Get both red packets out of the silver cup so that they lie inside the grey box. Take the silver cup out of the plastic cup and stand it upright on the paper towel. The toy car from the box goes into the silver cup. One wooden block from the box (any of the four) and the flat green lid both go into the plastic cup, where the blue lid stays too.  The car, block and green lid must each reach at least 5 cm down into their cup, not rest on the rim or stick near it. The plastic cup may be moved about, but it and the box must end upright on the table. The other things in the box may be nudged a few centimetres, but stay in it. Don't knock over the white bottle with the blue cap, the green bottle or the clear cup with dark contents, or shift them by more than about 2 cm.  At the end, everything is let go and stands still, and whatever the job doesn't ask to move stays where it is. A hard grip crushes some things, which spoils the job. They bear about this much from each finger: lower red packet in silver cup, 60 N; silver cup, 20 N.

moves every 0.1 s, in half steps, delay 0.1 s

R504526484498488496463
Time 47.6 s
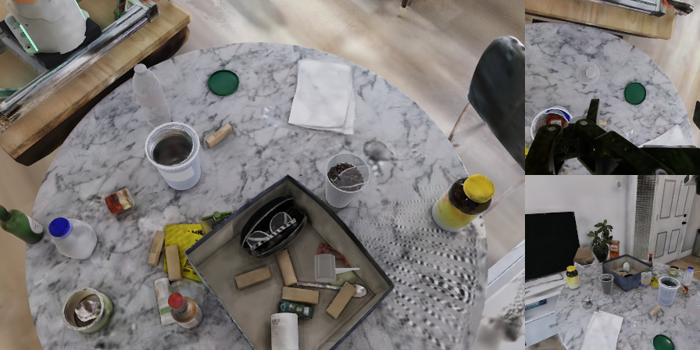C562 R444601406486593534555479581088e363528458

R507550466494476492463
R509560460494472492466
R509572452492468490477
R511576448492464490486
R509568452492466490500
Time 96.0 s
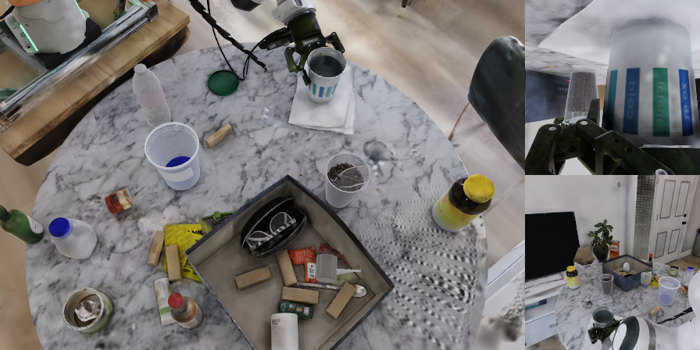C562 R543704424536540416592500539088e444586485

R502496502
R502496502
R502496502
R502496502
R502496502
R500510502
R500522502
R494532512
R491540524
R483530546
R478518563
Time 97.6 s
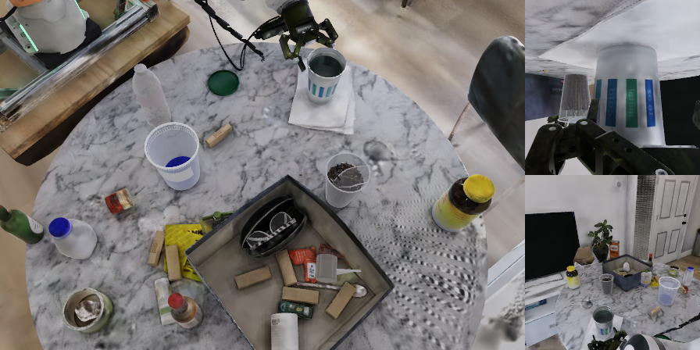C562 R541697438540539417590498543088e438580489

R438368510506506510500
R416408498516500520500
R402444492527494527500
R388478487535488533500
R384496483541484535500
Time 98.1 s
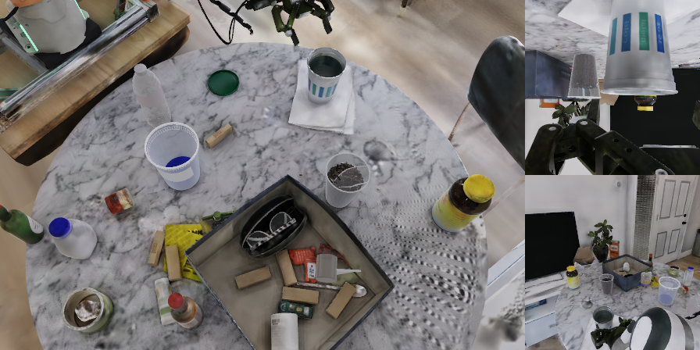C562 R531684439538549422590501544088e431563485

R408498486533488527500
R408500486533488527500
R408502490535486527500
R426500494527486523500
R420500490529486523500
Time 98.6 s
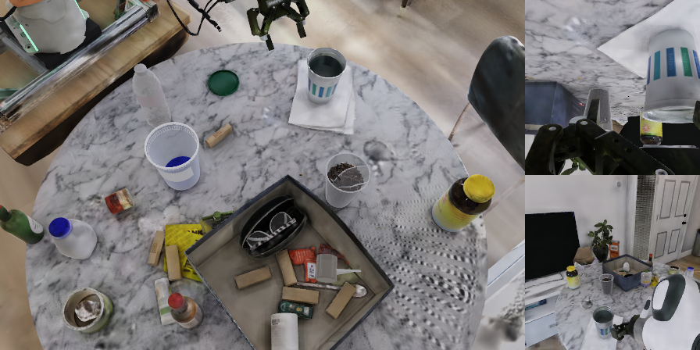C562 R515688436533570436586505551088e424550474

R416500490533484525500
R432498494526486519500
R424496488529486521460
R418498488533484523460
R434496492526488519460
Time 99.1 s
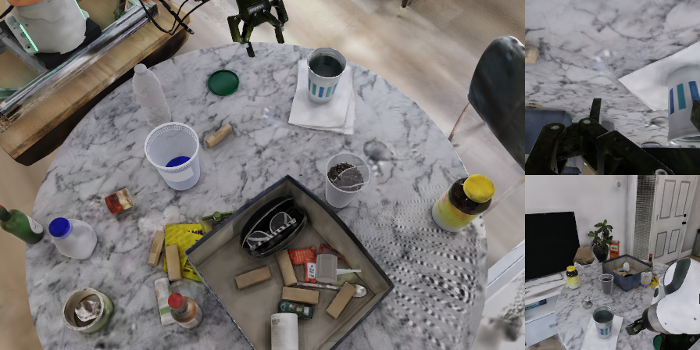C562 R503690435528583452581507559074e420544464

R426496490531488521460
R420498492533486523466
R434496496526488519476
R428498494530488519486
R420498494533486521500
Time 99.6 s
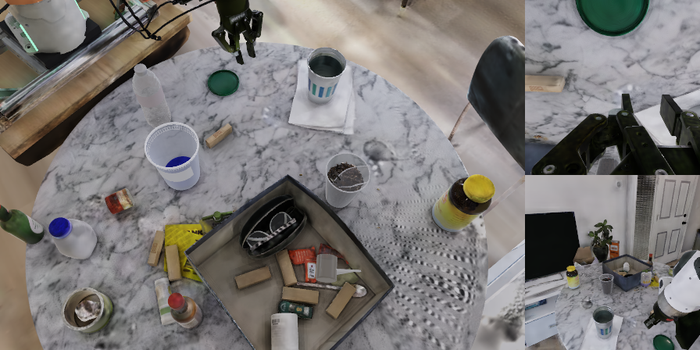C562 R490693432518593469576507565030e416540455

R436496496526488517500
R430498492530486517500
R424498492534484519500
R418512492537482521500
R418520486537482521500
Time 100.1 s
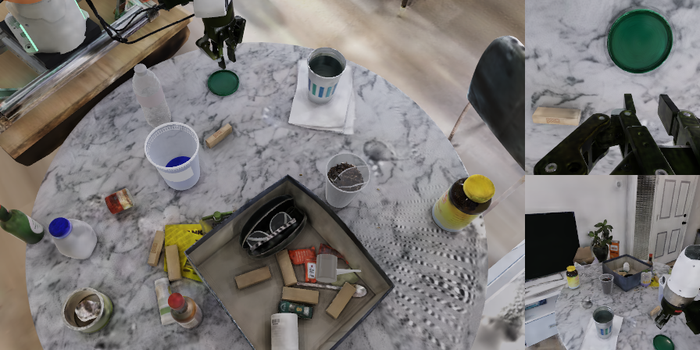C562 R477696432507599489571503571030e412538446

R436516486526486517500
R458524491514490512500
R480530499506494506500
R488538506504496504500
R496540504
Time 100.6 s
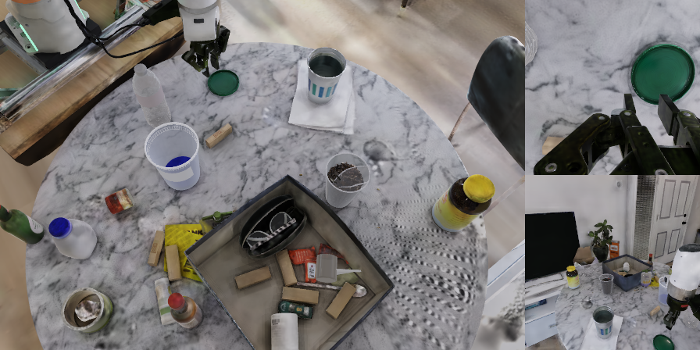C562 R468700430500600499567501574030e411539440

R500538502
R504534498
R508530494
R510526492
R512526490
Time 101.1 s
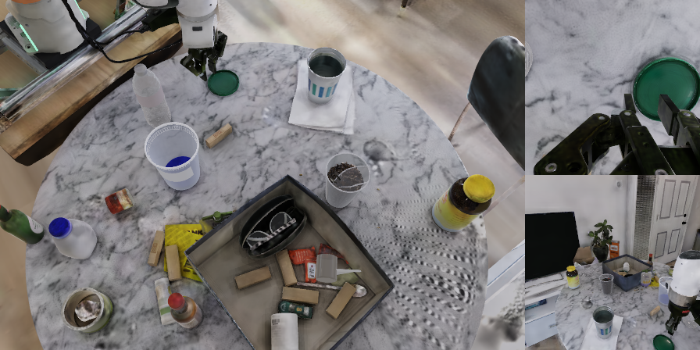C562 R467705431499600500567500574030e416541439

R512524492
R512520492
R512514492
R512510492
R512506492
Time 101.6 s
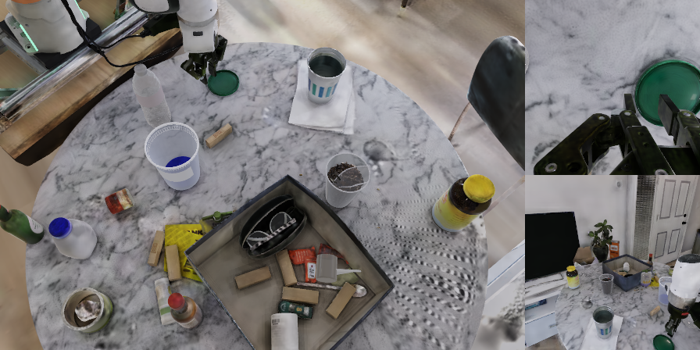C562 R467708431499600501567500575030e418543438

R512504492
R512504492
R510504494
R506504496
R502504498
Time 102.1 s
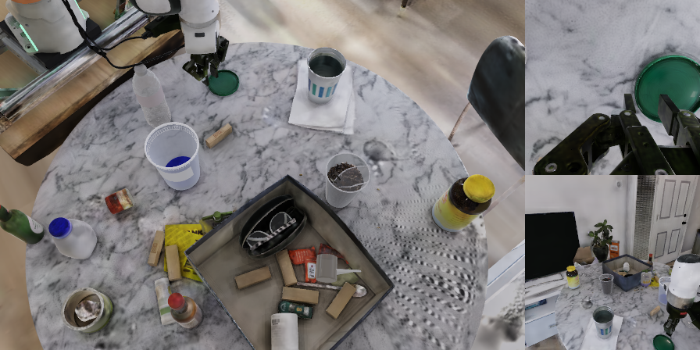C562 R468708430500600500566500575030e419544438

hold
hold
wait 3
R500516498
R502530498
R502540496
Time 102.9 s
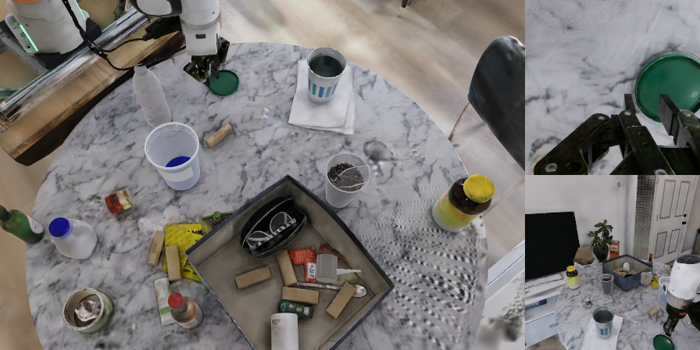C562 R468710429500600500566500575030e420545437

R502538498
R504536498
R504530500
R504526500
R504524500
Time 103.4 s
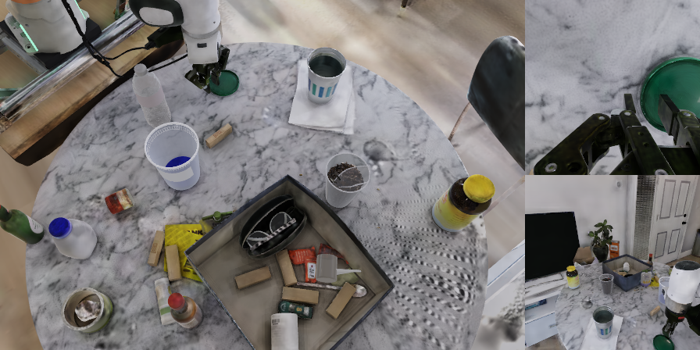C562 R468715429500600500565500576030e425549436

R504520500
R504520500
R502520502
R502518502
R502512502
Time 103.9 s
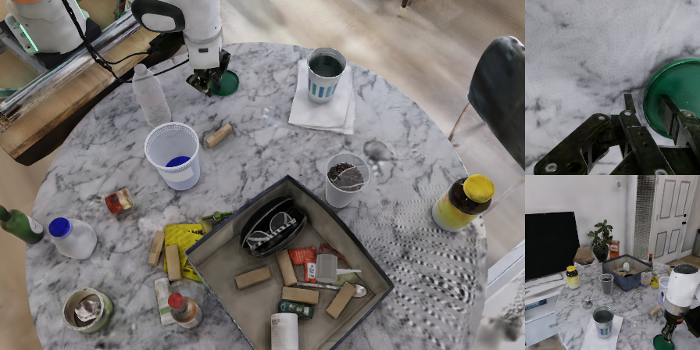C562 R468719429500600500565500576030e428552436

R502508502
R502504502
hold
hold
hold
hold
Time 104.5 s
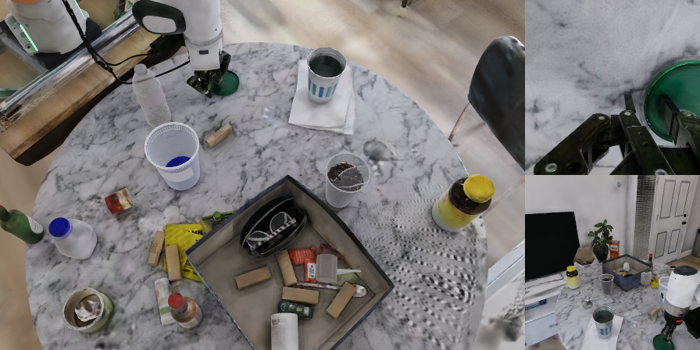C562 R468719429500600500565500576030e429553436

hold
hold
hold
hold
R500502502500500500470
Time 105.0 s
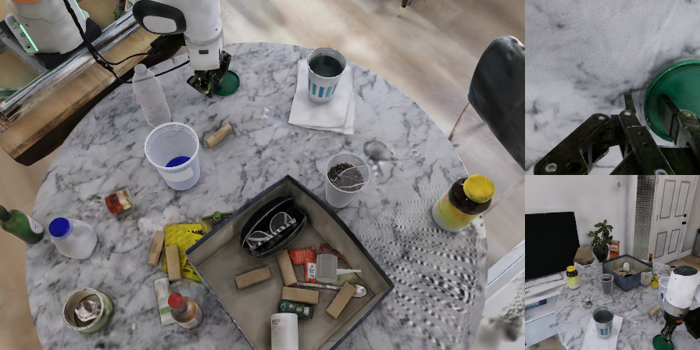C562 R469719429500600500566500575030e429553436

R500502502500500500470
R498502500500500500474
R494504498500500502484
R494504498500500502494
R494502500
